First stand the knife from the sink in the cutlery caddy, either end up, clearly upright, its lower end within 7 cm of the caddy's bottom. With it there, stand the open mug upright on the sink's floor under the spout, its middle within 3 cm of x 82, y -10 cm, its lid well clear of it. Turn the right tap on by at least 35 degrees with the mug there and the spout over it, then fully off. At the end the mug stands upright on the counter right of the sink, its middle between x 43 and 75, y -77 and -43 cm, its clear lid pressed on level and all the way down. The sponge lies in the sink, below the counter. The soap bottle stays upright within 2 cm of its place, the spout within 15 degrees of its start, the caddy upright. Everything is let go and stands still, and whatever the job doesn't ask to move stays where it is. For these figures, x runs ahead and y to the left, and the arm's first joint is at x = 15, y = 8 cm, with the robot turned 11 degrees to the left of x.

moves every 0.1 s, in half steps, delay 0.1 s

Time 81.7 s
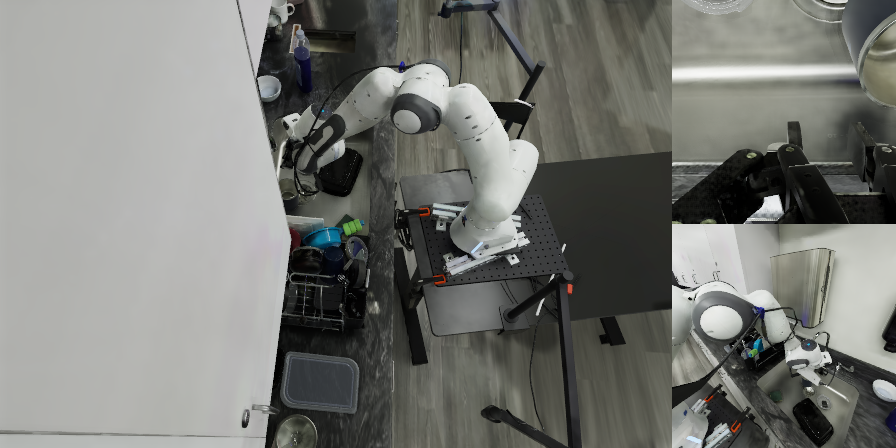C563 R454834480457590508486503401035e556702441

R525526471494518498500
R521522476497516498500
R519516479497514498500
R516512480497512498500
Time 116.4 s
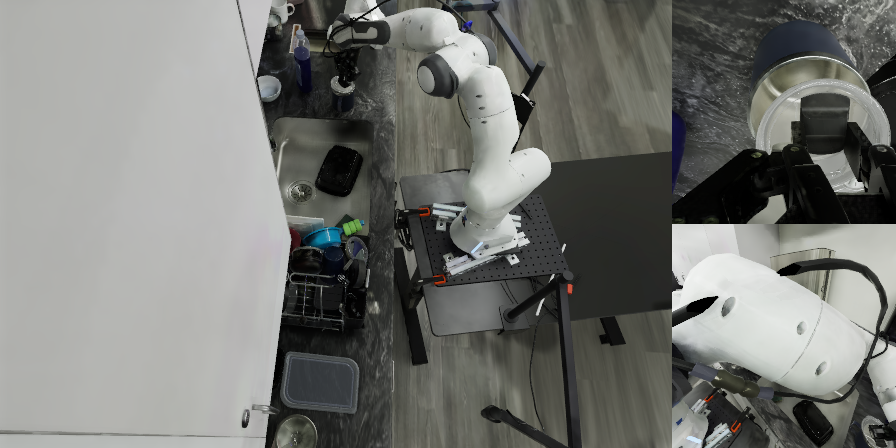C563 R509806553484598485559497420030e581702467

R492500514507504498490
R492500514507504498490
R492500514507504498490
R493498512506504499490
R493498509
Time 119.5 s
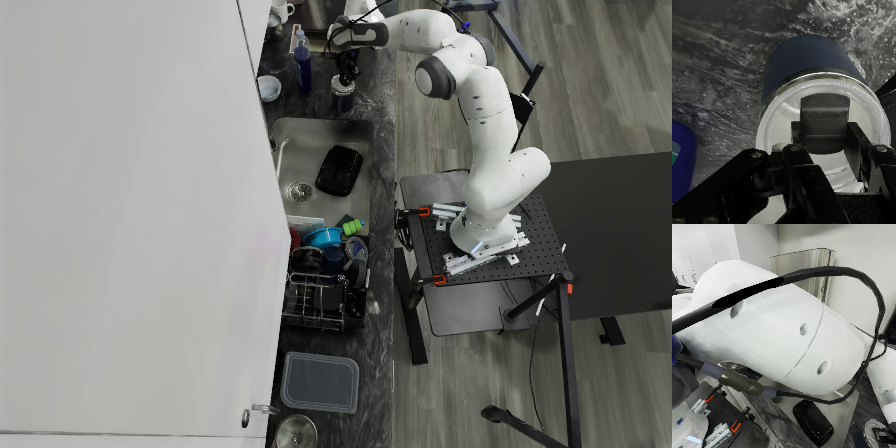C563 R510807556485598489557499418030e579703467

R510522513510496487490
R507522511514496483490
R503524510516498480490
R501526508519498477490
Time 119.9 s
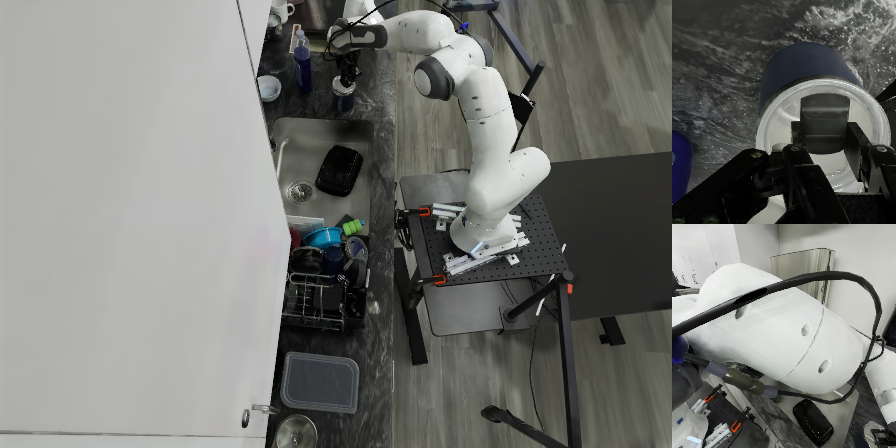C563 R511809556489599490558498418030e578703467

R501530508521498476490
R502534507518498481490
R503536505513500487490
R506540502509500492490
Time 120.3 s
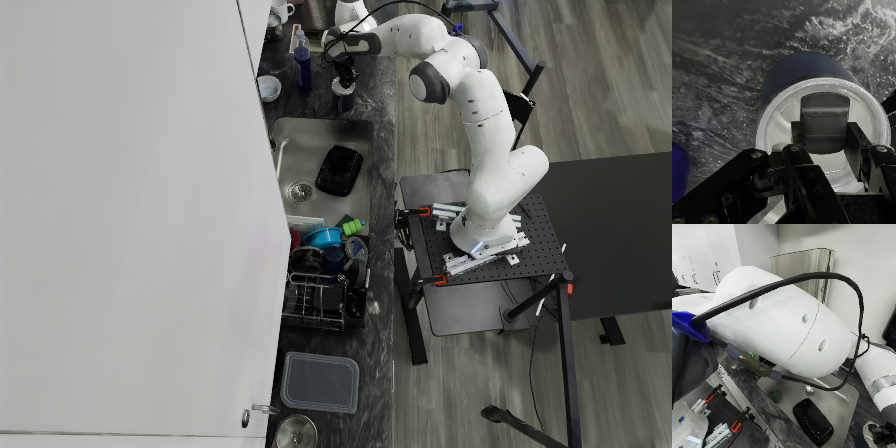C563 R510810555498600496558498418030e575704464

R509544502508500493490
R508548499508498493490
R507546498507498495490
R507546498507498495490
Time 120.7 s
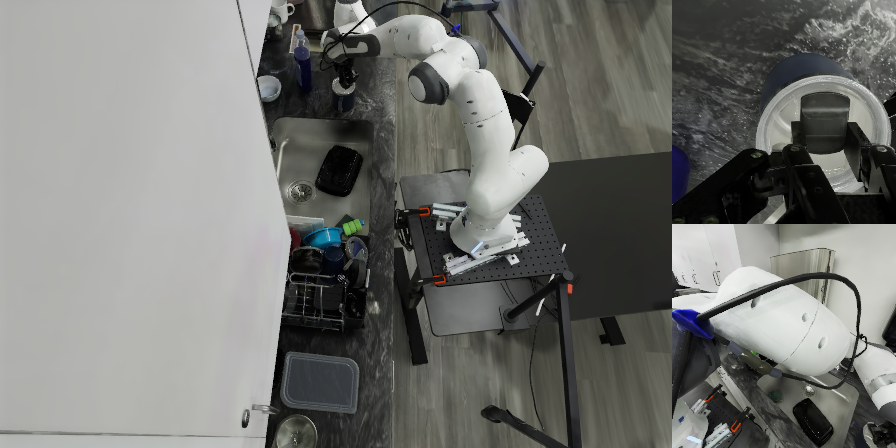C563 R510810556498600497558499418030e575703464

R508546499507498495490
R508546499507498495490
R508546499507498495490
R508546499507498495490
R508546499507498495490
R508546499507498495490
R513548500509498492490
R516550500509498489490
R517550501511498486490
R520552501511498486490
R520552501510498487490
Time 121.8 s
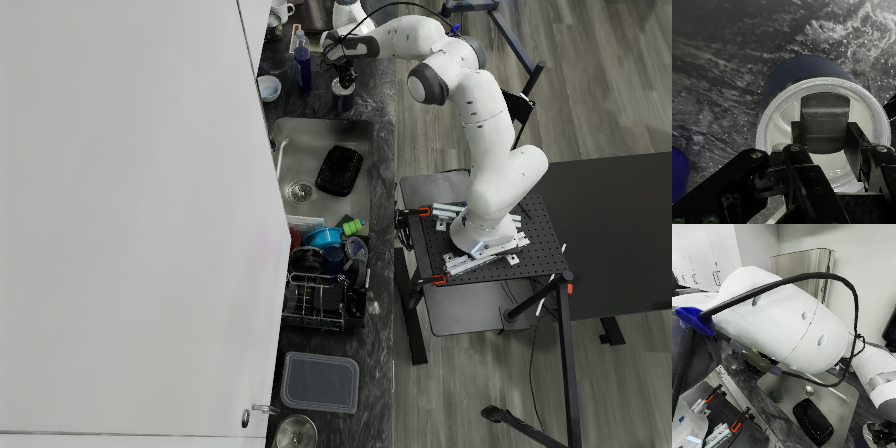C563 R510810556500600498558499418030e574703464

R520552501509498489490
R520552501507498491490
R520552501507498491490
R520552501507498491490
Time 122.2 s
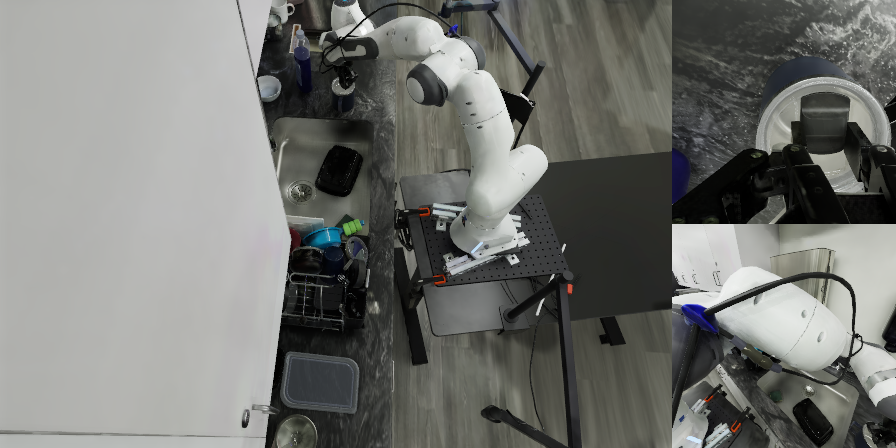C563 R510810556501600500558499418030e574703463

R520552501507498491490
R520552501507498491490
R518552499507498491490
R510526500505498494490
R501502498501498498490
R501502498501498498514
R501502498501498498510
R501502498501498498510
R501502498501498498505
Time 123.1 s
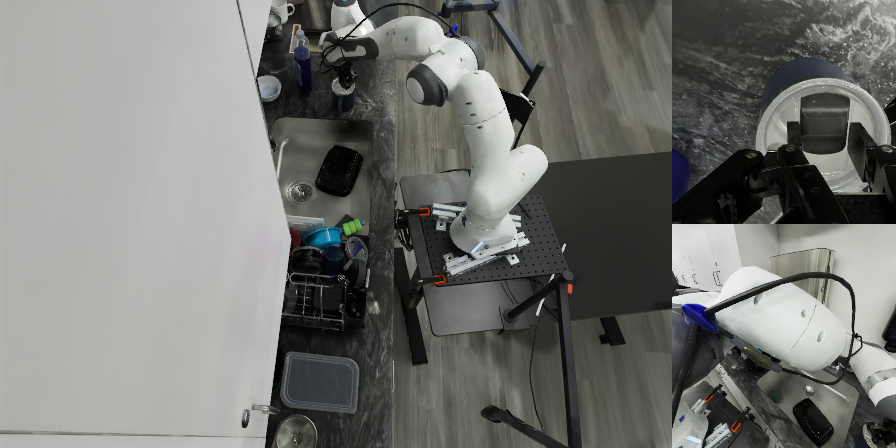C563 R510810556501600500558499418041e573703463

hold
hold
hold
hold
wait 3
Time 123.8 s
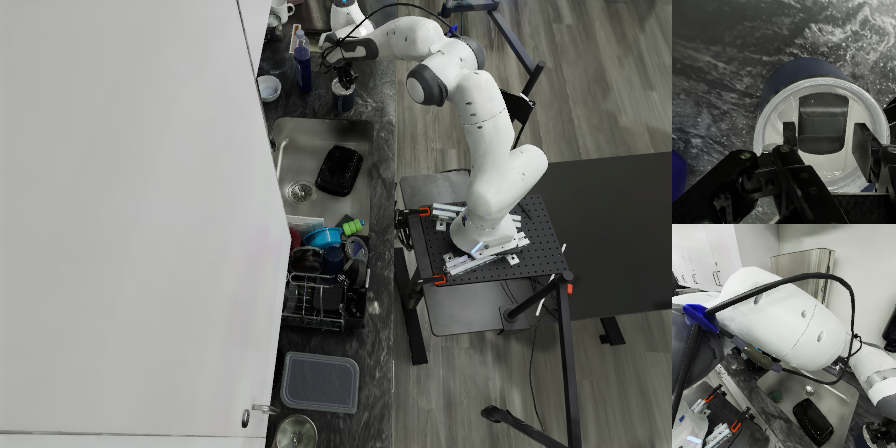C563 R510810555502600500558499419041e573703463

R500486500
R500474500
R492438497
R487406490
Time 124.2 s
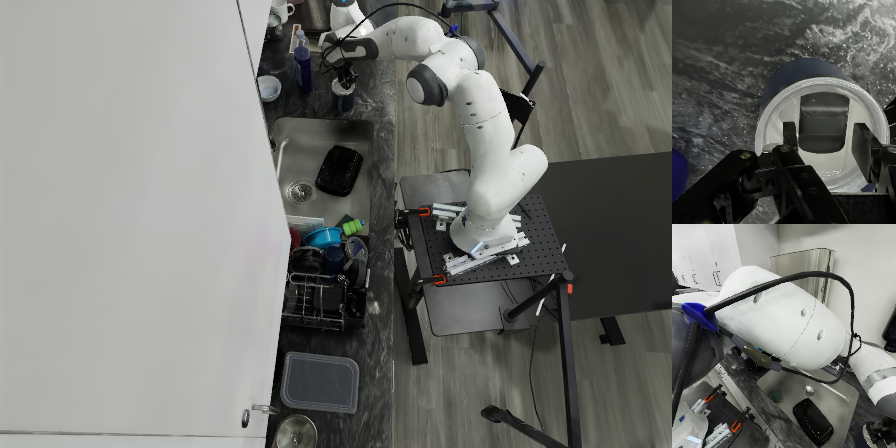C563 R510809556502600501558500419041e574702462

R481378479
R474360474
R482394481
R492436488
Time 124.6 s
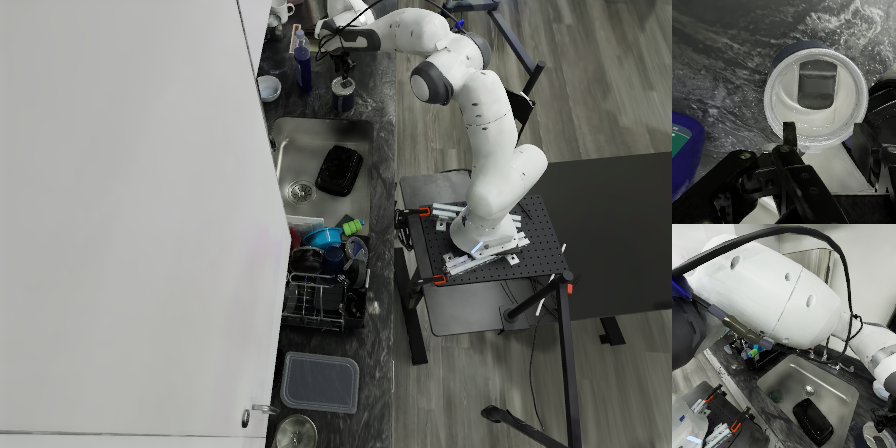C563 R507793554501600502560501420041e575697459

R500478497
R504500501498504496500
R503504502498504496500
R503504502498504496500
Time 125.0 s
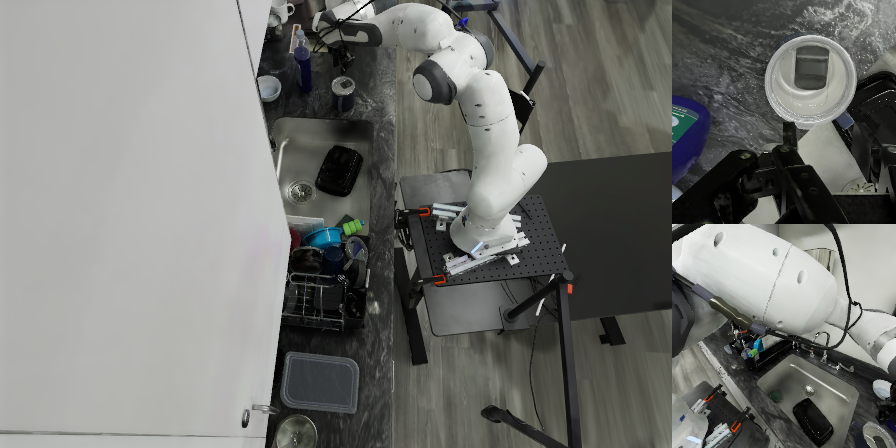C563 R506787552501600502560501420041e576695457

R500504503
R498502506
R497500508
R497498508
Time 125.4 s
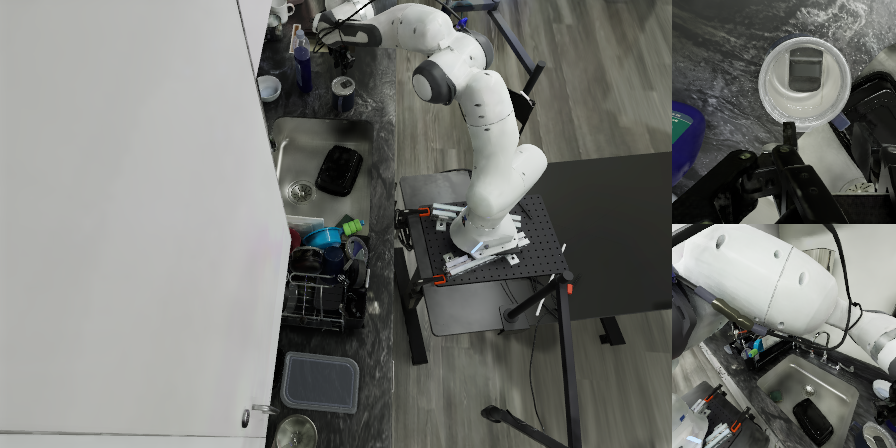C563 R506788552502600501558499419041e575695458

R498498506
R498498503
hold
hold
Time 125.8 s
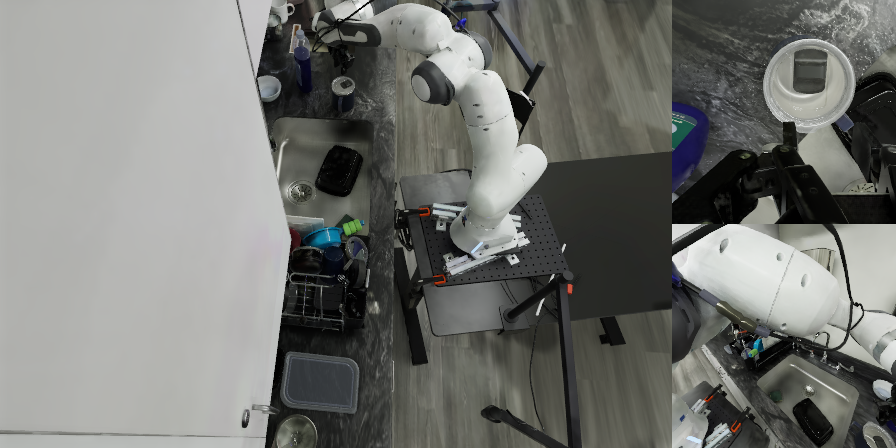C563 R506788553502600501558499419041e575696458

hold
hold
hold
hold
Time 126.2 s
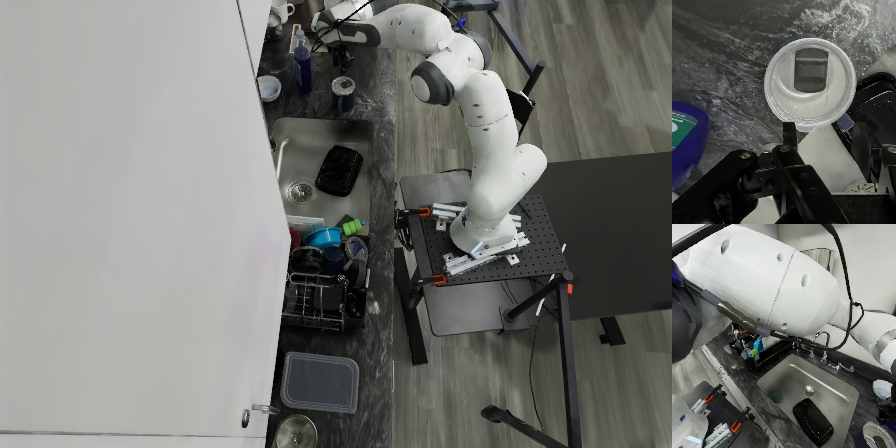C563 R506788553502600501558499419041e575696458

hold
hold
hold
hold
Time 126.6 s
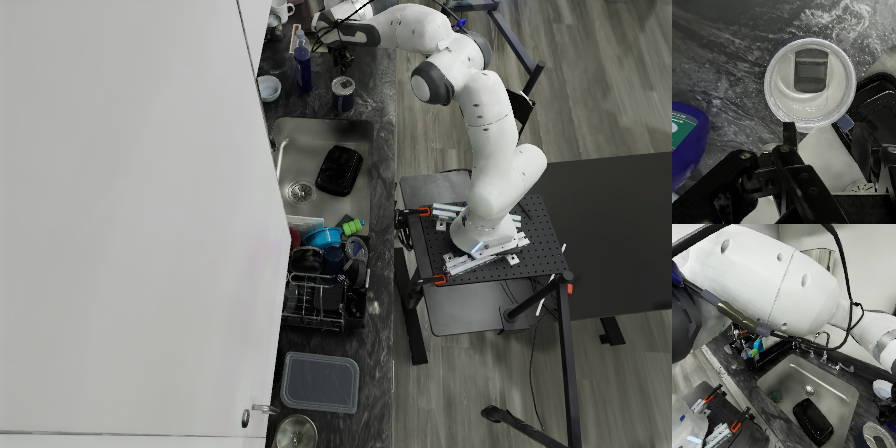C563 R506788553502600501558499419041e575696458

hold
hold
hold
hold
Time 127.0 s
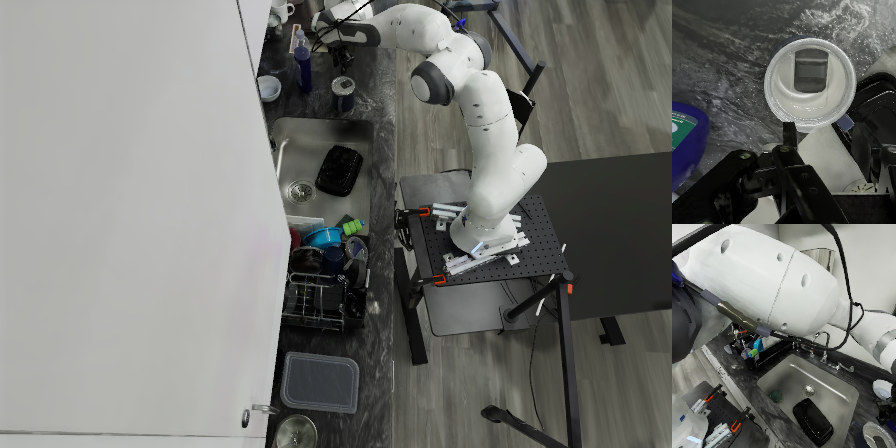C563 R506788553502600501558499419041e575696458

done
